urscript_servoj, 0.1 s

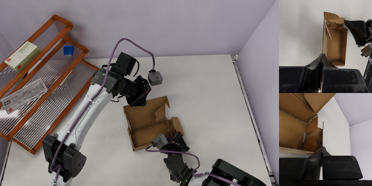R joints 49 104 16 68 49 -38, 304 -171 53, 98 -3 -22, 16 -62 77, 1. L joints -30 132 135 -65 36 31, 399 -28 178, 2 -70 -72, -95 -25 21, 2. Camera 58 13 918, 46 -3 -89, -4 -100 1
servoj([0.8575, 1.8079, 0.2707, 1.1932, 0.8536, -0.6561]) # right
rq_move(252) # right
servoj([-0.5319, 2.3037, 2.3476, -1.1409, 0.6249, 0.5444]) # left
rq_move(251) # left

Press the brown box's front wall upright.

servoj([0.8547, 1.8075, 0.2706, 1.1919, 0.8457, -0.6534]) # right
rq_move(255) # right
servoj([-0.5301, 2.3098, 2.3610, -1.1368, 0.6348, 0.5409]) # left
rq_move(255) # left
